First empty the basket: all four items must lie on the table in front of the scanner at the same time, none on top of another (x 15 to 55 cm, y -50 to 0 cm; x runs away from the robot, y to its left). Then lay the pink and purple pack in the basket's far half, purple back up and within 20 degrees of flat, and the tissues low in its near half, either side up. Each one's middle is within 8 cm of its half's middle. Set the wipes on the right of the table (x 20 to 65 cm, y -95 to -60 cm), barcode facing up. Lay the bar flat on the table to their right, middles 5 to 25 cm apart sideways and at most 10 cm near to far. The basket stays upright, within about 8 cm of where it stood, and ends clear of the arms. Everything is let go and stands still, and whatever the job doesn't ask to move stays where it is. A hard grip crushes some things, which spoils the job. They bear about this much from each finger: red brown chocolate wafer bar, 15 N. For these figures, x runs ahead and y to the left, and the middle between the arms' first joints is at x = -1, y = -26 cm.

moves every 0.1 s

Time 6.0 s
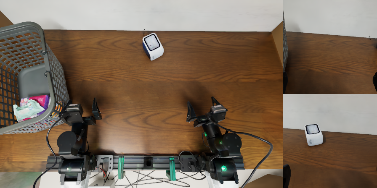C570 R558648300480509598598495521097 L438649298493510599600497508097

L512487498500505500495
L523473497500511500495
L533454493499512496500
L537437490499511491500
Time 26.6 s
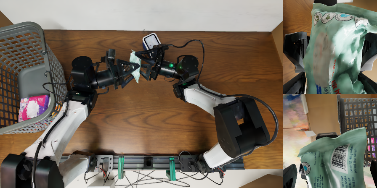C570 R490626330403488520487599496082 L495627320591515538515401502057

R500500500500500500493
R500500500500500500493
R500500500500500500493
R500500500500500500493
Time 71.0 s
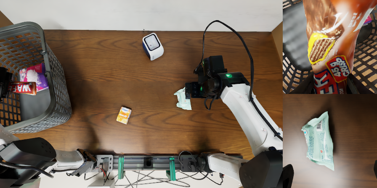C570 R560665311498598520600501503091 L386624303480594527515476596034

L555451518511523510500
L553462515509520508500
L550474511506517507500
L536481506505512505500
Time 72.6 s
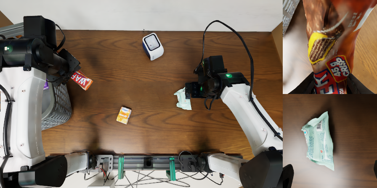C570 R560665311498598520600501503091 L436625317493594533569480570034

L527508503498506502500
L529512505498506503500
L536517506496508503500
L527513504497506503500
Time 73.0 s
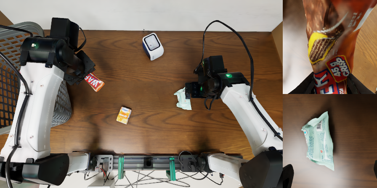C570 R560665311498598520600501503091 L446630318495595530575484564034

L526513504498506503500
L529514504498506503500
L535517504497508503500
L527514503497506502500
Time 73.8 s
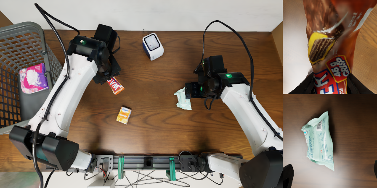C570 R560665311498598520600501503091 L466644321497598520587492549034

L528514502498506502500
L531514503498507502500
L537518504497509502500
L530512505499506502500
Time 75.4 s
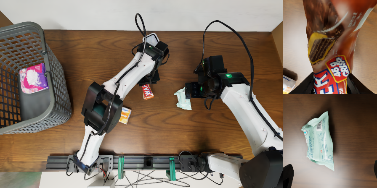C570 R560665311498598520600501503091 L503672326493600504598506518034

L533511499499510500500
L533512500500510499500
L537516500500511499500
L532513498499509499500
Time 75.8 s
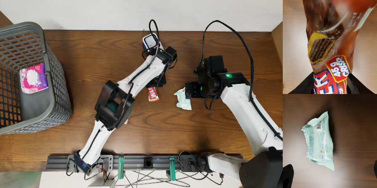C570 R560665311498598520600501503091 L512681325491600501599509508034

L525513498500507499500
L519512499501505499500
L517511500502504498500
L516511500502504498500
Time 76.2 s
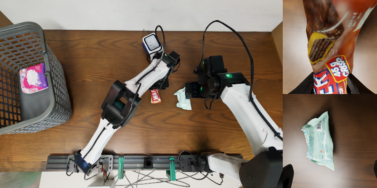C570 R560665311498598520600501503091 L516687325491600500600509504034

L513507498501504499500
L509507496500503500500
L509508496
L508508496
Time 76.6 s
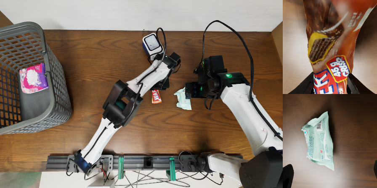C570 R560665311498598520600501503091 L517690326492600501600508503034

L507509495
L506510494
L506509494
L506507494
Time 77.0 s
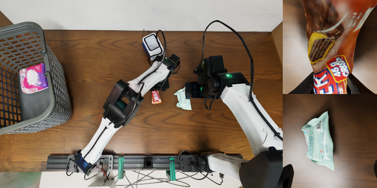C570 R560665311498598520600501503091 L517692326492600501600508503034

L506504494
L507502494
L507502494
L506502494
L506502494
L505502495
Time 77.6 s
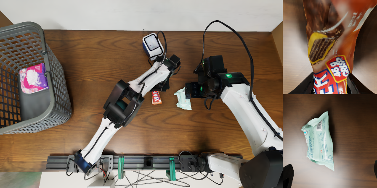C570 R560665311498598520600501503091 L517693325492600501600508502034

L504502496
L502502497
L501502498
L500502499
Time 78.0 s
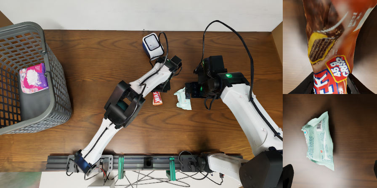C570 R560665311498598520600501503091 L519693325492600501600508501034

hold
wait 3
L499501500500500500532
L499501500500500500532
L500499501500500500516
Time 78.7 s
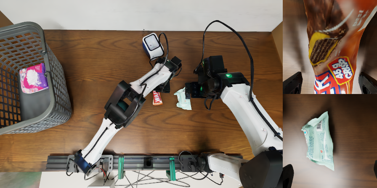C570 R560665311498598520600501503091 L518694324491600501600509501065

L501498502
L501498502
L501498502
L501481502
L501464502
L490446509503495497500
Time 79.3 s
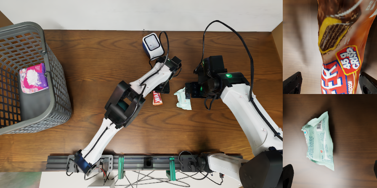C570 R560665311498598520600501503091 L517691322488599497599512500065

L481434518508491494500
L466427519510486493500
L470434520511487493500
L462435518511484494500
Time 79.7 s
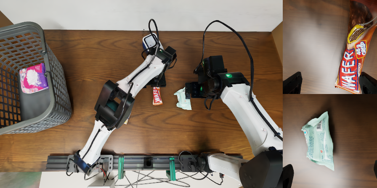C570 R560665311498598520600501503091 L509678326492600501599508510065

L454441512510482495500
L444440510510480496500
L438434512512478495500
L456445511512483496500
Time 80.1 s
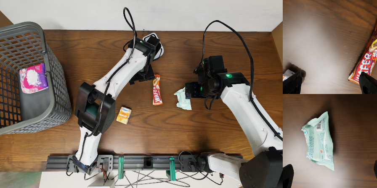C570 R560665311498598520600501503091 L496668327494600503597505525065

L455447507511484497500
L449449505510483498500
L439444504511480497500
L433437506514478497500
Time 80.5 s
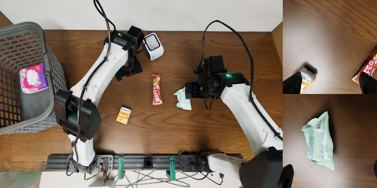C570 R560665311498598520600501503091 L483657329496600509592500540065

L452449503512484498500
L454451501512485499500
L448452500511484499500
L437445500513481498500
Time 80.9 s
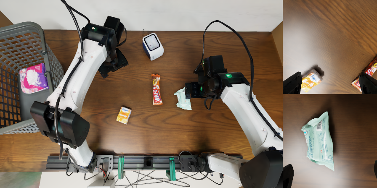C570 R560665311498598520600501503091 L466645330496599515583495556065

L431437501516479498500
L453446500515485499500
L456445500516486499500
L456449499514486499500
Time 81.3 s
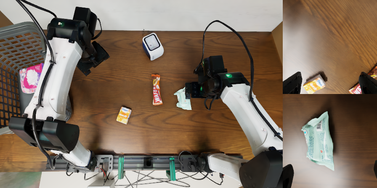C570 R560665311498598520600501503091 L450636331494598521573490567065

L451448499515484499500
L452448497516485499500
L467454495514489499500
L467456494513490499500
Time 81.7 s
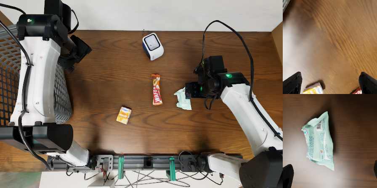C570 R560665311498598520600501503091 L437629331491596527563484576065

L464457493514489499500
L456456493515486499500
L466459493514489499500
L466460493514489499500
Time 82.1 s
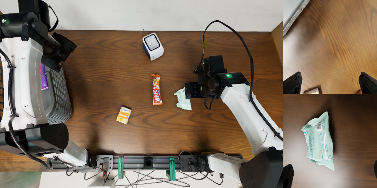C570 R560665311498598520600501503091 L427626331489595530554480582065

L463462492515488499500
L455462491516486499500
L466464492514489500500
L468472490513489500500
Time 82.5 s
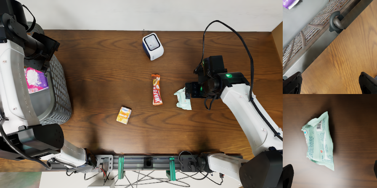C570 R560665311498598520600501503091 L414623330488593535542473587065

L465477492514488499500
L458483488514485498500
L471485486510488498500
L476492487509488497500
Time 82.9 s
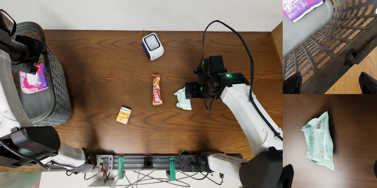C570 R560665311498598520600501503091 L403625330485590540531466589065

L474498489510487497500
L467503487510485496500
L475497486508488497500
L479499488508488496500
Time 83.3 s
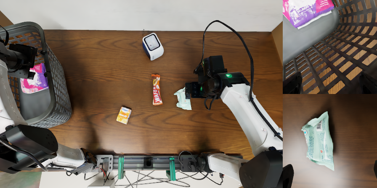C570 R560665311498598520600501503091 L394632329484590542519461590065

L478502491510487496500
L473509489510485495500
L480502488508488496500
L482502489508488497500
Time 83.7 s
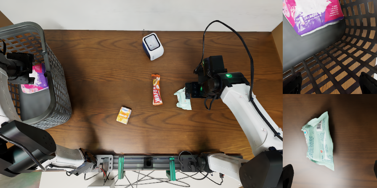C570 R560665311498598520600501503091 L387641327484589544506457590065

L480505493510488497500
L476512490509486495500
L481504490507488496500
L482506492507488496500
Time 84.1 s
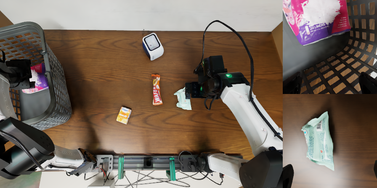C570 R560665311498598520600501503091 L382649326483587546495453588065

L482510495508488496500
L481515492507488495500
L482514492505489495500
L486508493504491496500
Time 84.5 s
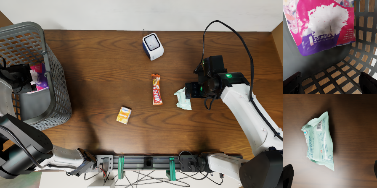C570 R560665311498598520600501503091 L377657326482585549485448584065

L487504495504492497500
L488501495504493498500
L488500495504493498500
L488500495504494498500
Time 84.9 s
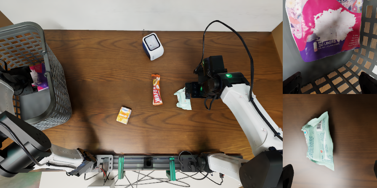C570 R560665311498598520600501503091 L376660325482585550480447583065

L488499496504494498500
L489499495504494498500
L489499495503494499500
L490497495503495499500
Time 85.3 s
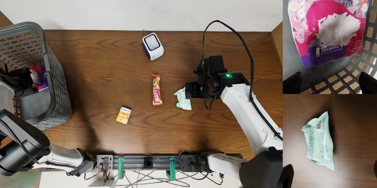C570 R560665311498598520600501503091 L374663325482585550476447581065

L491494496503496500500
L491492496503496500500
L492491496503496500500
L492490496503496501500
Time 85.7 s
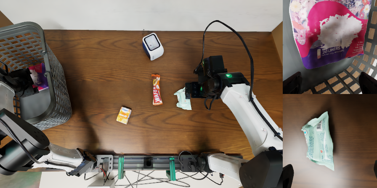C570 R560665311498598520600501503091 L374664325482585550475447581065

L492490496503497501500
L494491497502498501500
L496491499
L498491500
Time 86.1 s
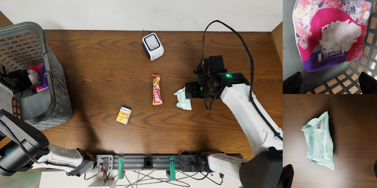C570 R560665311498598520600501503091 L372664324482584550473446580065

L499491501
L499492501
L499492501
L499492501
L499494501
L499496501
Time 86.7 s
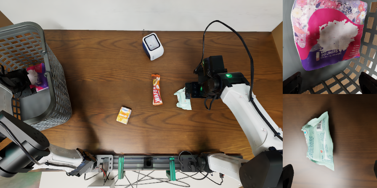C570 R560665311498598520600501503091 L372662324481584551473445579065

L499498501
L499498501
L499498501
L499498501
L499498501
L499498501
L499498501
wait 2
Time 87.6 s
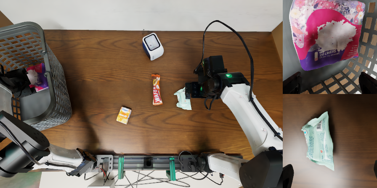C570 R560665311498598520600501503091 L372662324480583552473445579065

hold
hold
L500512499501499500528
L499525498502499501528
L501539495502499500513
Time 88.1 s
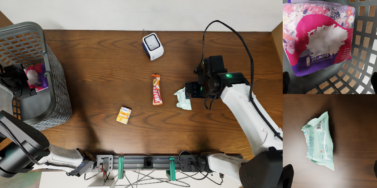C570 R560665311498598520600501503091 L370661326477580555476440576093

L507550488499499496500
L508549489499499495500
L508544491498499495500
L509544492496499494500
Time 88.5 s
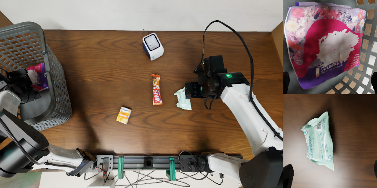C570 R560665311498598520600501503091 L369668325475577559477436573093

L509543492494499494500
L508542493494499494500
L508539493494499494500
L508537493494499494500
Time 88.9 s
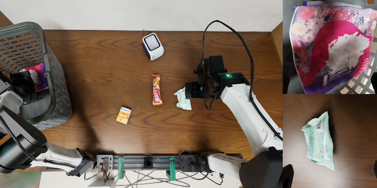C570 R560665311498598520600501503091 L369673325475578558476437574093

L508536493494499494500
L508536494494499495500
L508536495494499495500
L508533494494499495500
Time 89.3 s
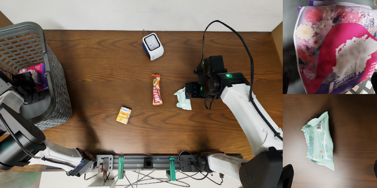C570 R560665311498598520600501503091 L369677325477579557474439575093

L509529494494499496500
L508526494495499496500
L508524494495499497500
L508525494495499497500
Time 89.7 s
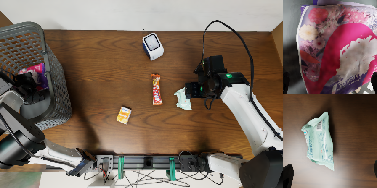C570 R560665311498598520600501503091 L369678325477579556474439575093

L507524494495499497500
L508523493495499496500
L506515495497500497500
L504507498
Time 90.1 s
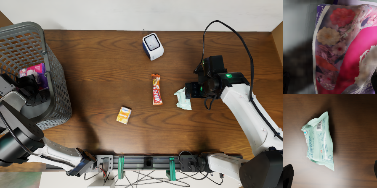C570 R560665311498598520600501503091 L370682324478581554471442576093

L504506498
L502503506502500500500
L499500514506500502500
L497500520508500502500
L497500522508500501500
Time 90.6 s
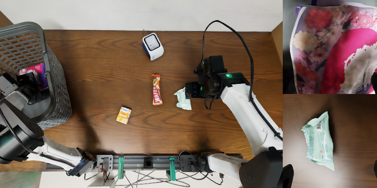C570 R560665311498598520600501503091 L368681328474576559474435572093

L497501522507500501500
L497501523507501500500
L497502521505501499500
L498503518
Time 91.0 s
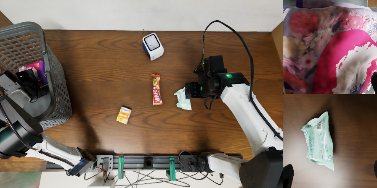C570 R560665311498598520600501503091 L365681334471571564474430567093

L501499512502502499500
L502494509503502500500
L503487506505503501500
L504480505507503501500
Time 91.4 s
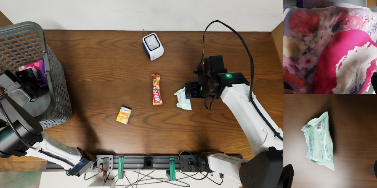C570 R560665311498598520600501503091 L365680334471571564474430566093

L505472504509504502500
L505464503510504502500
L502467506510504502500
L499470510510503503500
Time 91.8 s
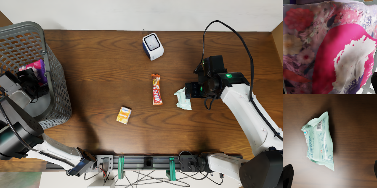C570 R560665311498598520600501503091 L367679335473569567475427564093

L498474511509503504500
L497477513509502504500
L495479514508502504500
L495482513508502503500
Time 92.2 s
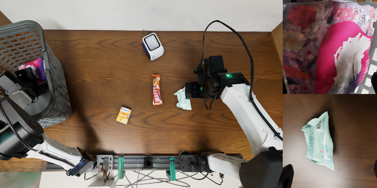C570 R560665311498598520600501503091 L366677336471565570476424561093

L497484511506502502500
L498485510505502502500
L499485509505502501500
L498485509505502502500
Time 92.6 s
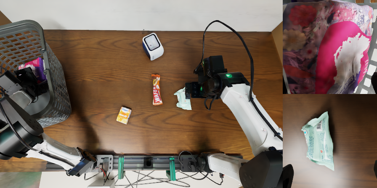C570 R560665311498598520600501503091 L366677336471565570476424560093

L498485509505503502500
L499485509504503502500
L499487507504502501500
L498487507503502502500
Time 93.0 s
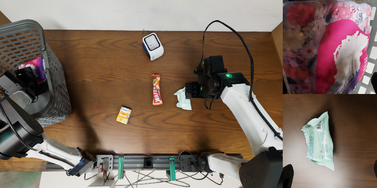C570 R560665311498598520600501503091 L366676337472563572477423559093

L497488506503501502500
L497489505502501502500
L498492503
L499496501
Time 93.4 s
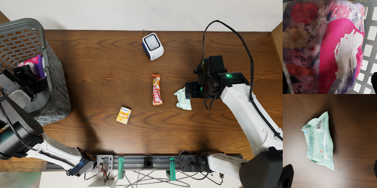C570 R560665311498598520600501503091 L365674339472562574478421557093

hold
hold
hold
L500499499500500501495
L500499499500500501495
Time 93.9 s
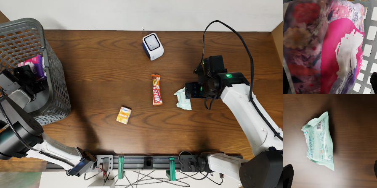C570 R560665311498598520600501503091 L365674339472561574478421557090

L500499499500500500490
L500499499500500500490
L500499499500500500490
L500499500500500500490
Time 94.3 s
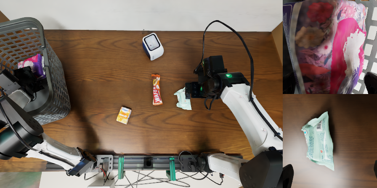C570 R560665311498598520600501503091 L365674339472561574478421557076

L500499499500500500490
L500499499500500500490
L500499500500500500490
L500499500500500500490
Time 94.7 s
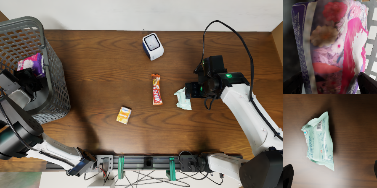C570 R560665311498598520600501503091 L365674339472561574479421558060

L500499500500499500490
L500499499500499500490
L500499500500500500490
L500499500500500500490
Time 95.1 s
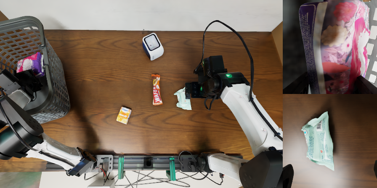C570 R560665311498598520600501503091 L365674339472562573478421558047

L500499500500500500490
L500499500500500500490
L500499500501500500490
L499499500501500500490
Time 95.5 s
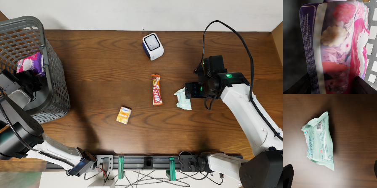C570 R560665311498598520600501503091 L365674339472562573478421558042

L500500500500500500490
L500500500500500500495
L500500500500500500495
L500500500500500500495
